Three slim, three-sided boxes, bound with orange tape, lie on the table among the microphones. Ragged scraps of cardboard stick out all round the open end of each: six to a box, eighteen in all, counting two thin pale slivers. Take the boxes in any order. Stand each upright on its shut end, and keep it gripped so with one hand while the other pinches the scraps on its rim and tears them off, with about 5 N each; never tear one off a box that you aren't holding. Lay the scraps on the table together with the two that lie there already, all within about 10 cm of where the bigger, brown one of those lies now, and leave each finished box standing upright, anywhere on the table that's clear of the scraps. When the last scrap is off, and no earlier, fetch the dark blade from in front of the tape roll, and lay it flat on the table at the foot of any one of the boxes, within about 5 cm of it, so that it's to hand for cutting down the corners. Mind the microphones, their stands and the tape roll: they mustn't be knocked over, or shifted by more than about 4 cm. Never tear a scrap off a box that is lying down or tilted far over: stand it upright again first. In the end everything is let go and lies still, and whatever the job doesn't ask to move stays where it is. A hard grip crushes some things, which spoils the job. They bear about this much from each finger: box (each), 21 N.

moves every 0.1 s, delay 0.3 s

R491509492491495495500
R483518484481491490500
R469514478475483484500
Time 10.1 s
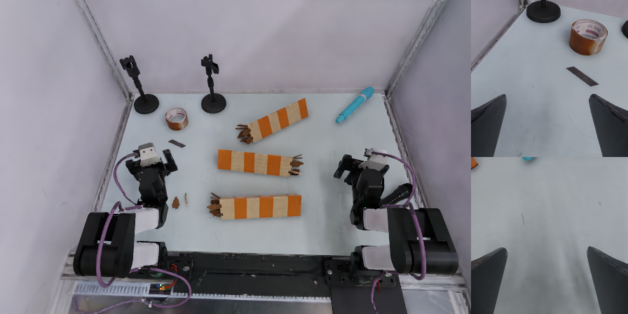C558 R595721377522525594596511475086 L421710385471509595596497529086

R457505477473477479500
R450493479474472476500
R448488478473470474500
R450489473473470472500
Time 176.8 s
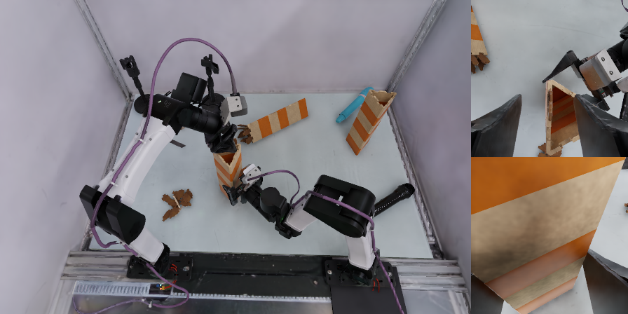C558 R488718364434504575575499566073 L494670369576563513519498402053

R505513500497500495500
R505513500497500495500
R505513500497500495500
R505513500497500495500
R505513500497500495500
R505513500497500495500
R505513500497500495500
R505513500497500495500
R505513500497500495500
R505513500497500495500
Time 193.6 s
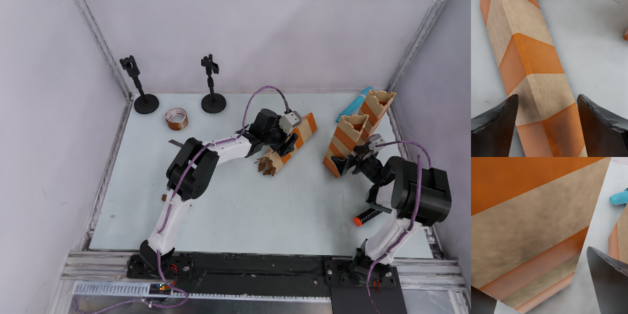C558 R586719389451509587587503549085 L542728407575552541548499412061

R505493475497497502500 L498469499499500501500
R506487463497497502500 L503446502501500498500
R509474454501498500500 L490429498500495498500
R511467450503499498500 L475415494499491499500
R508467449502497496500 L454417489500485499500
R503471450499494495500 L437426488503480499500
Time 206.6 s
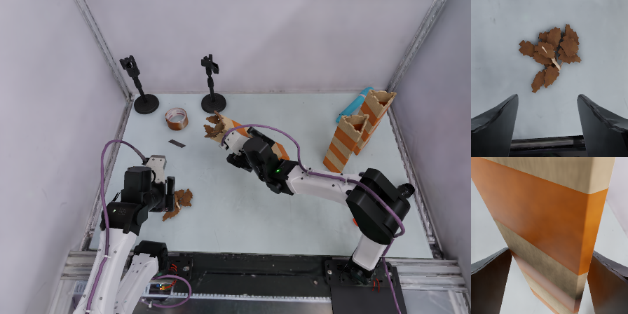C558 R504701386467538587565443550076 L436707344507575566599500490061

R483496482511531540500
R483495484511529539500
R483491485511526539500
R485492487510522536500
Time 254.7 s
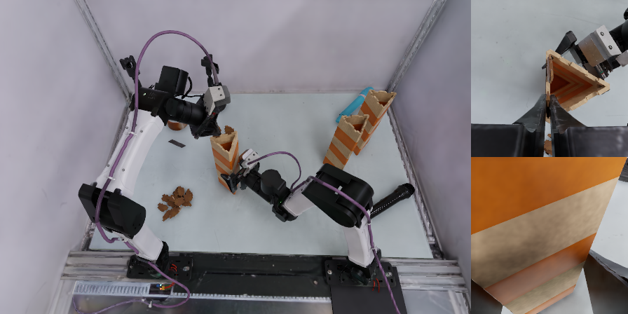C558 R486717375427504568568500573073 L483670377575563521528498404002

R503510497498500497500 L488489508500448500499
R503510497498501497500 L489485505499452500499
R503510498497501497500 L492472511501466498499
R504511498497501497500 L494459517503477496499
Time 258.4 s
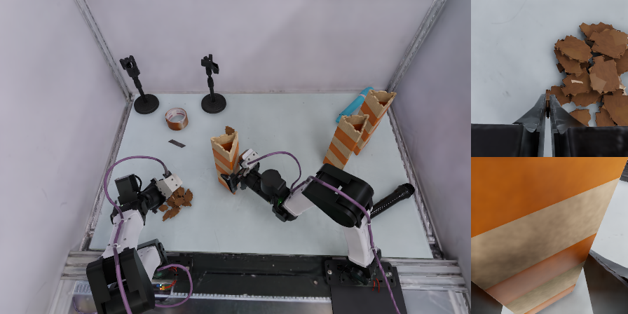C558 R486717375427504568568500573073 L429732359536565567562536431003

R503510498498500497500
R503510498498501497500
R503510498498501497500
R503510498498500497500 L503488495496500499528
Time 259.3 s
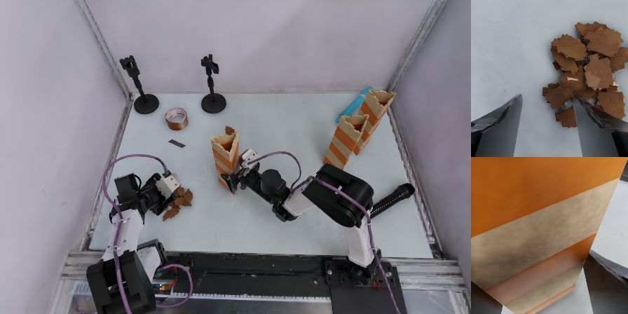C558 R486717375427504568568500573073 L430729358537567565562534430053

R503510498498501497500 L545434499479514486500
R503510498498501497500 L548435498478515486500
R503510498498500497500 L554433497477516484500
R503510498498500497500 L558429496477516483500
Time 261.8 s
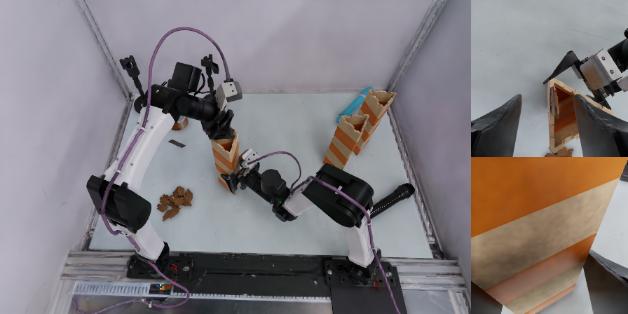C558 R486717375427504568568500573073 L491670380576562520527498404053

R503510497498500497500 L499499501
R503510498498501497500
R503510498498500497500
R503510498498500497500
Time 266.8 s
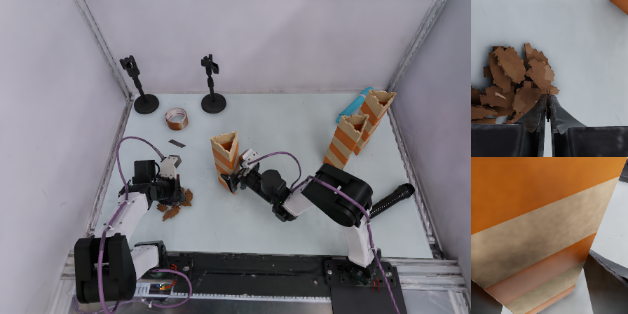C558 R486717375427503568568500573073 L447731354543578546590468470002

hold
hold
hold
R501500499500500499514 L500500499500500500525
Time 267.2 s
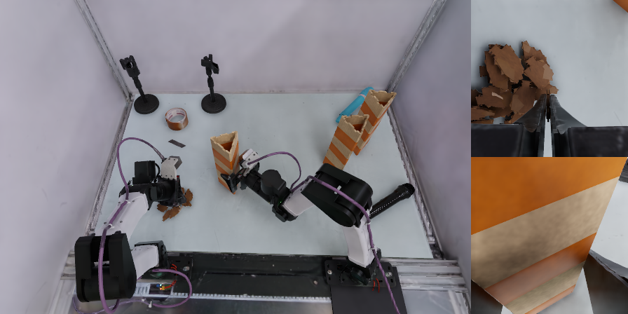C558 R486717375427503568568500573073 L447732354544577546589467470002

R501500499500500499513 L500500499500500500525
R500497500500500500511 L500500499500500500521
R495470503507500509500
R490452507511500514500
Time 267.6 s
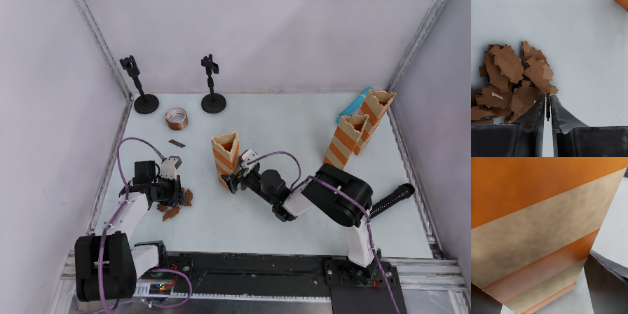C558 R487722374427510568568500573079 L447732353544577546589467470014

R490450507512500515500
R490451507511500515500
R495449503511500514500 L496486502494494501500
R501452498510500513500 L493472504489489502500
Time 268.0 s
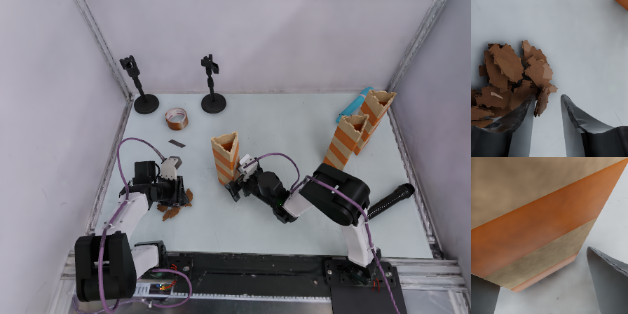C558 R489730373429522567568499573085 L447732353544578545589467470026

R510457488508501510500 L487466526482477504500
R519468478505501507500 L482468547478467506500
R523471465503500505500 L482485555471461506500
R523466457503499505500 L484499554466459506500
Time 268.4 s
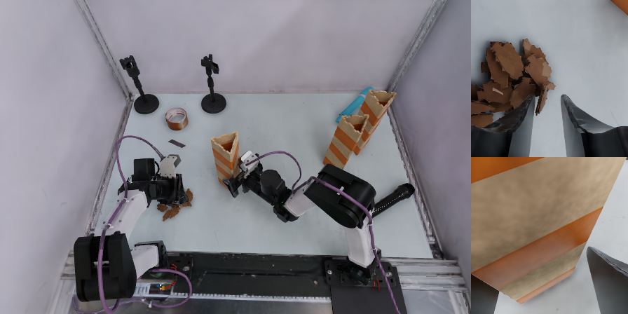C558 R489721373428512568569499573085 L446728355542579545591466474026

R523464449503498505500 L484501550466459506500
R524467447502498504500 L484496551468459507500
R518483464 L485496547470461508500
R509499482 L487499541470463508500
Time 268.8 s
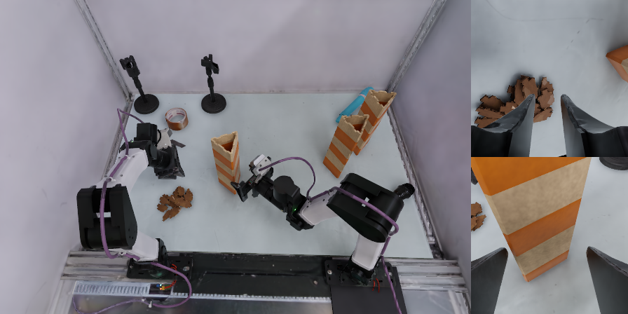C558 R497711364428508569569499572085 L442723375526590534594469512026

R502512495497501497500 L488502533472465507521
R500519497497500496500 L489503530474466507521
R499516496497499497500 L489503526478466507515
R498512496 L488504525481467508500
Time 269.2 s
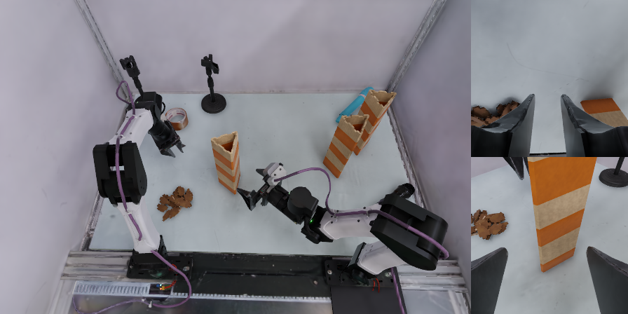C558 R502700354427501569569499573085 L439722397513597519585479549029

R498510496 L488508523486467508500
R498505496 L487512523489466507500
R498500497 L488519507489473507500
R498496499 L489523495489481506500
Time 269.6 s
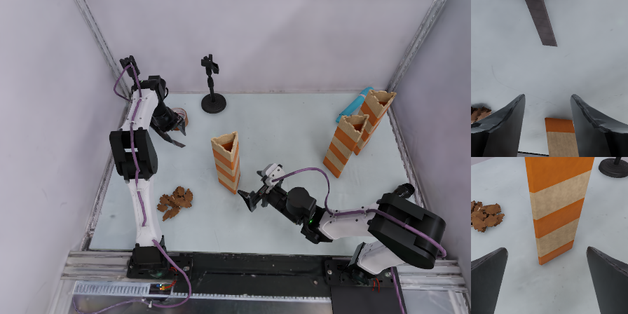C558 R502705354428506569569499572085 L437724415507599508565489575046

R499496500 L491518483489488505500
R499496500 L492510486492493505500
R499497500 L492502490495495505500
L492496495497496505500
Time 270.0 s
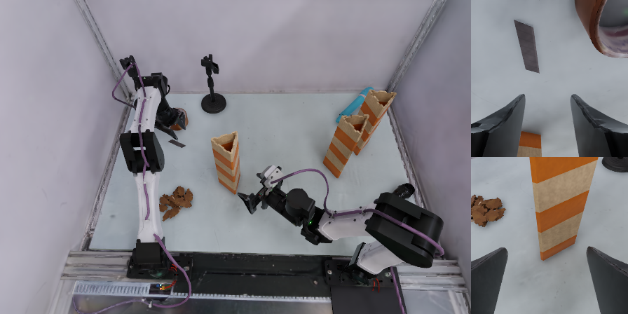C558 R502706353427507568569499573085 L436729420504600505550494586046

L492496495497497505500
L492496495498497505500
L493500494497497504500
L495503493496498503500
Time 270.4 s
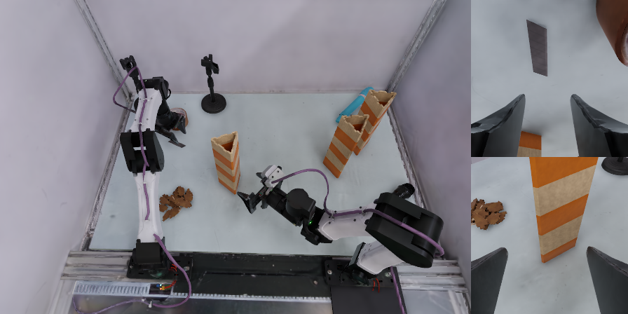C558 R502705353427505569569500573085 L436730419503600502547497588046

L497502494497499502500
L499501496
hold
hold
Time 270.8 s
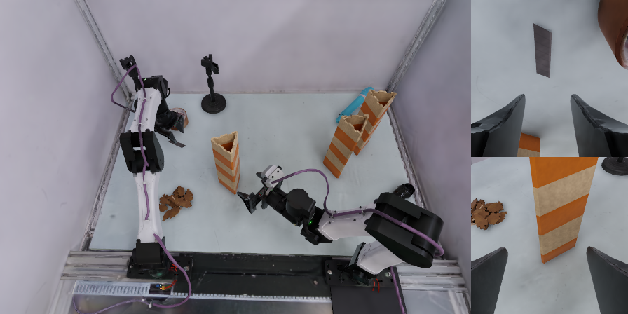C558 R502705353427505569569500573085 L434730418500600500545500589046

L502501500
L502501500
L502501500
hold
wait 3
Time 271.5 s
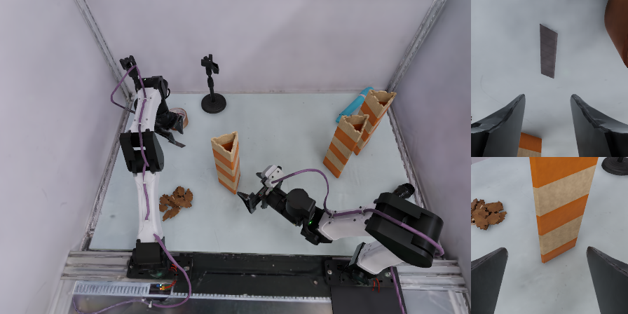C558 R502705353427505569569500573085 L434730417499600499545502589046

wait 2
L498509505502501499500
L493519510503502500500
L494525510503501500500
L494523510504501500500
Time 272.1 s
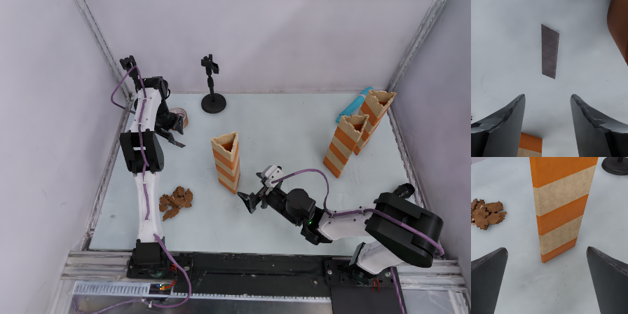C558 R502705353427505569569500573085 L434731416499600498545502589046

L495522507
L495517505
L496508508504501500500
L495504509505501500500
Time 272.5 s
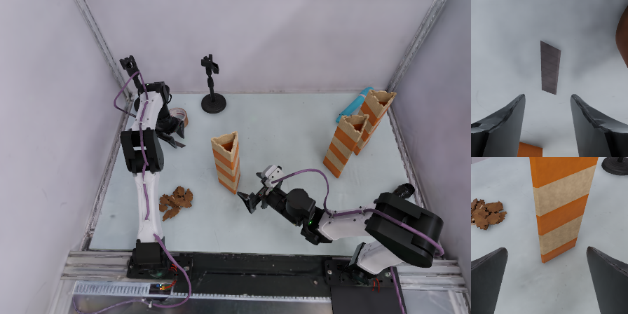C558 R502705353427505569569500573085 L433738416499600496546504589046

L495506508504500500500
L496507507503500500500
L496507507503500501500
L496507507503500501500
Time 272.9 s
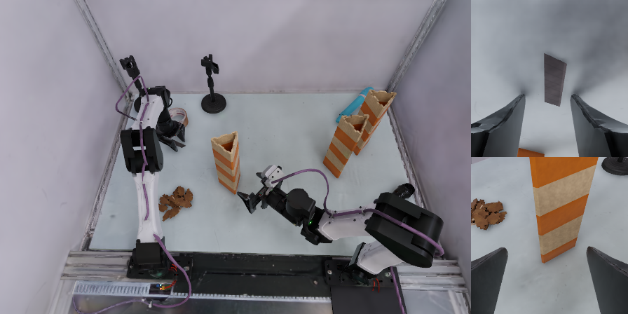C558 R502705353427505569569500573085 L433741415500600496546504589046

L496507507503500501500
L496507507503500501500
L496507507
L496507507
L496507507
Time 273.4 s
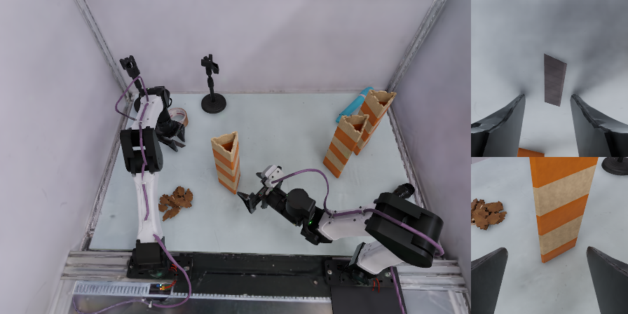C558 R502705353427505569569500573085 L433741415500600496546503589046

L495507507
L496507507
L496507507
L496507507
L496507507
L495507507
L496507507503500501494
L496507507503500501494
L496506507502500501487
L495506505501500502487
L494506504501500502487
L494506501500500502487
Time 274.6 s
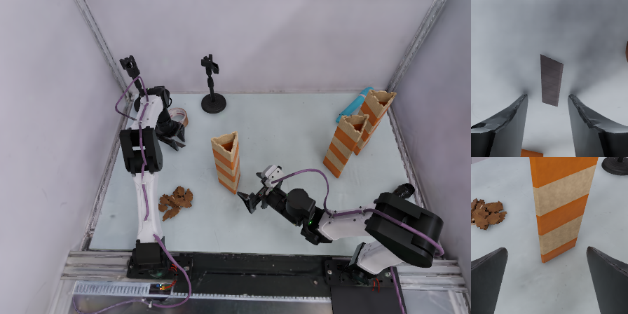C558 R502705353427505569569500573085 L434742416501600498546502589039

L494506499499500502487
L494506498499500502487
L495506497498500502489
L496506497498500502490
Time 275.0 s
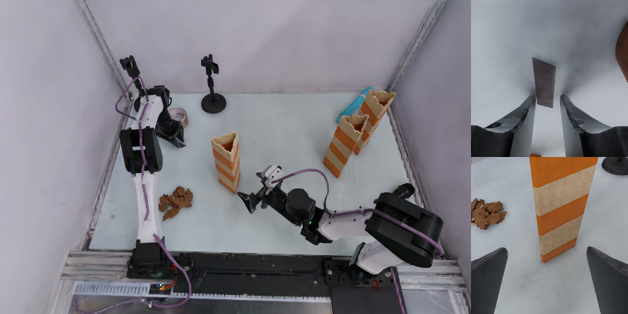C558 R502705353427506569569500573085 L434742418501600500546499589019

L496505497498500502494
L496506497498500502494
L498499492497500502494
L501493487496500501504
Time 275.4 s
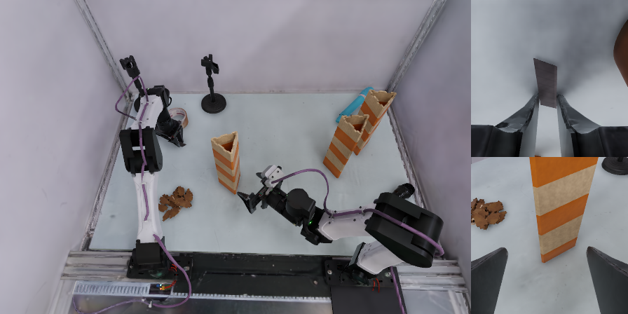C558 R502705353427506569569500573085 L433742418501600500546499589017

L500484488497500502500
L500476490498500502500
L505474489501502500500
L511472486504504499500
L522468473508507496500
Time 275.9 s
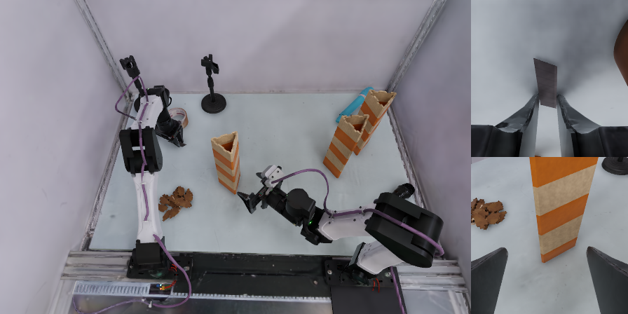C558 R502705353427506569569500573085 L433742418500600500546499589017

L531464465511510494500
L540461458516512491500
L549459460521513489500
L555461456524514486500
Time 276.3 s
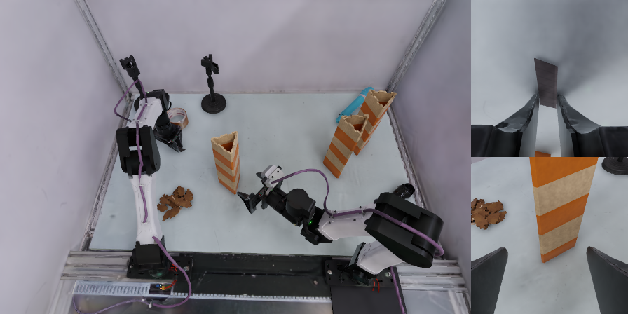C558 R502705353427506569569500573085 L433741409500600497547503588017

L557463452526514485500
L561467449526514483500
L564471446526514482500
L570473451526514481500
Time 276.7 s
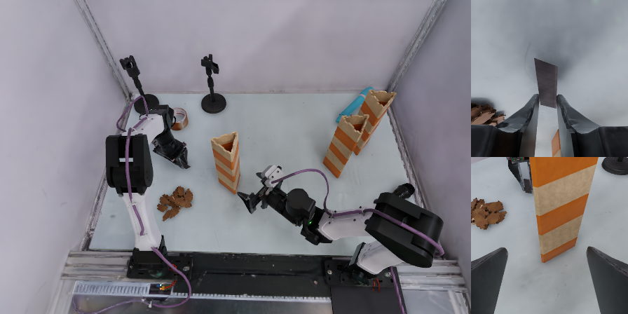C558 R502705353427506569569500573085 L443737387504600504556494583017

L573476454525514479500
L565485471519512482500
L555495485512510485500
L538495501507505488500
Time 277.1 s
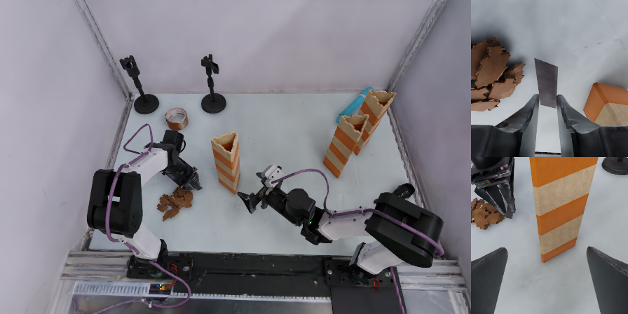C558 R502705353427506569569500573085 L457734364516597520566475571017

L526493506505502490500
L519489506504501491500
L516487504503502492500
L515488501502502493500
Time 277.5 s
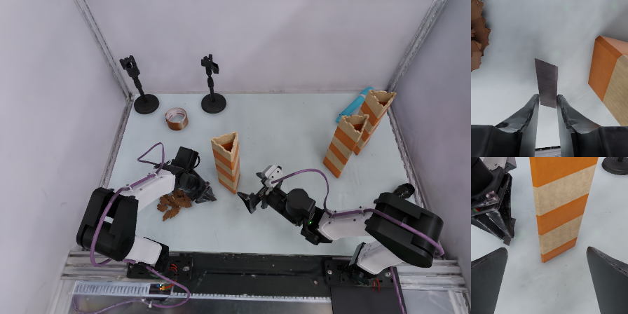C558 R502705353427506569569500573085 L469735357526593527569463561017

L515489500502503493500
L514489500502502494500
L510490501502502495500
L506492502502501497500
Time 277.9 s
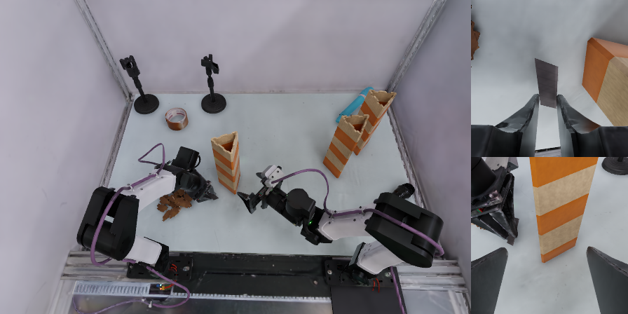C558 R502705353427506569569500573085 L470735358527592529568460561017

L502493503
L501495503
L500497503
L500498502
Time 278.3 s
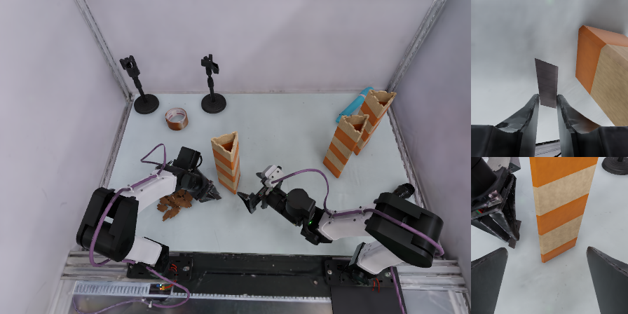C558 R502705353427506569569500573085 L473733357532590528568457560017

L500499502
L500499502
L500499502
L500499502
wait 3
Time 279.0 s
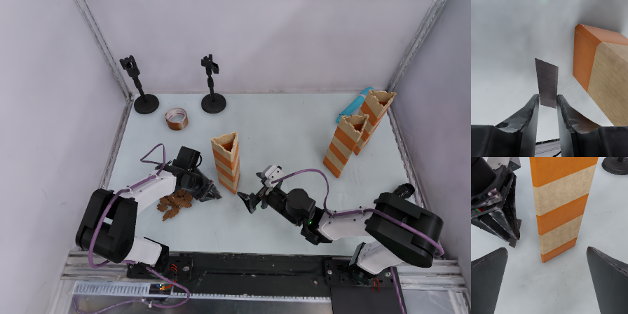C558 R502705353427506569569500573085 L473733358533590529567456560017

hold
L503505506
L508510512502499499500
L509514513501500499500
L508518510
L503517504498499501500
L501514501
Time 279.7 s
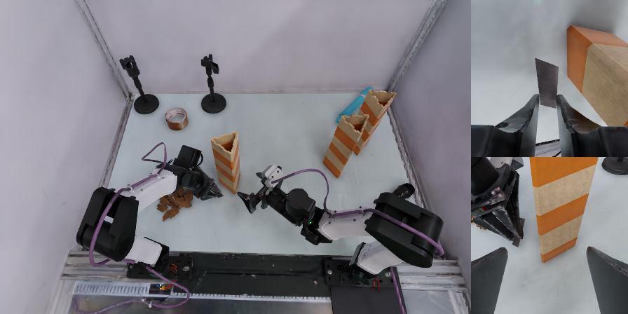C558 R502705353427506569569500573085 L475733359534589530567455558017

L500510499
L499509498
L498510496
L497510496497500501500
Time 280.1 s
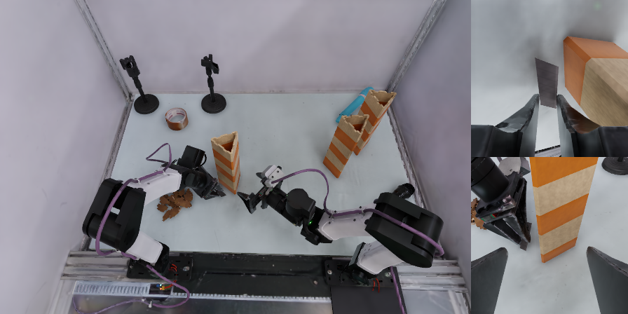C558 R502705353427506569569500573085 L476736362534589531567454558017

L497510496497500502500
L497510495497500502500
L497507496
L498504496
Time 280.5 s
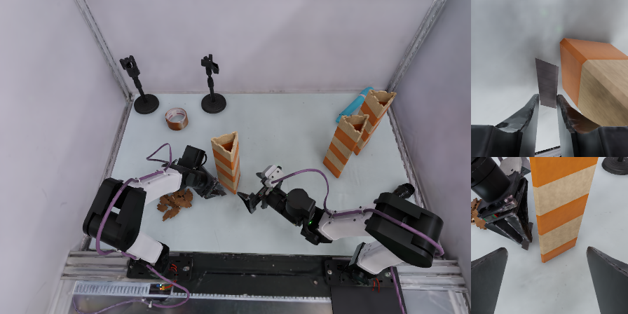C558 R502705353427506569569500573085 L477736362534589531567454558017

L498503497
L498503497
L499501498
hold
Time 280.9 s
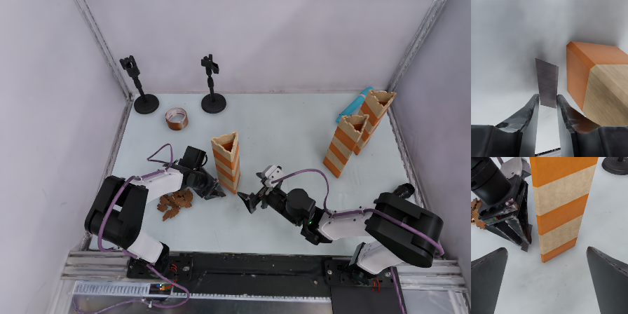C558 R502705353427506569569500573085 L476738361533590530567456559017

hold
hold
L500500499500500500514
L500500499500500500511
L500500499500500500509
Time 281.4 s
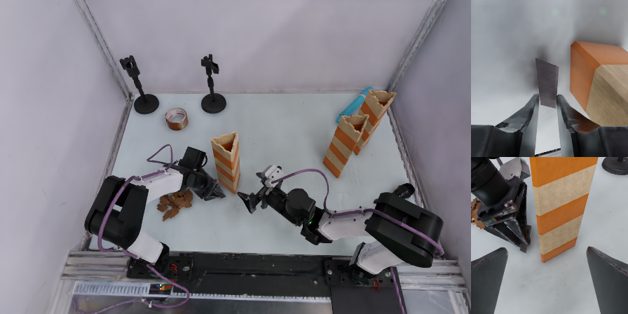C558 R502705353427506569569500573085 L476738361533590529567456559017

hold
hold
hold
L497493494498500500500
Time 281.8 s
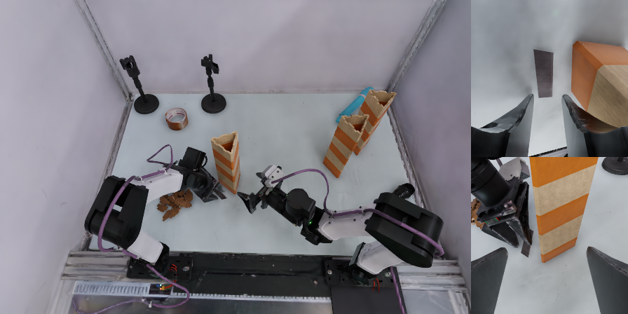C558 R502705353427506569569500573085 L476738361533590529568456559028

L494487489496500501500
L490474483495501501500
L487462481496501501500
L487450484
L486445488500500500500
L488452493501500499500
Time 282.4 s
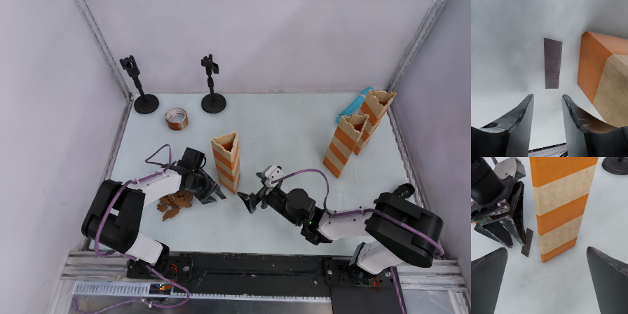C558 R502705353427506569569500573085 L474736357531591526568459561028

L490461495501500499500
L493476496
L496486497
L497491498
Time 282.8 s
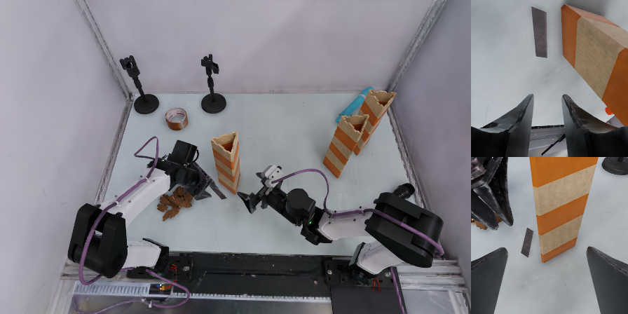C558 R502705353427506569569500573085 L472721356532590530567456559028

L498491500
L499490501
L499490502
L500491503
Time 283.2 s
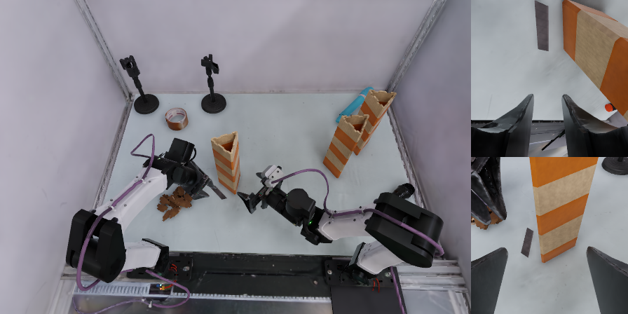C558 R502705353427506569569500573085 L470719354531591528568458560028

L501493502
L501496500
hold
hold
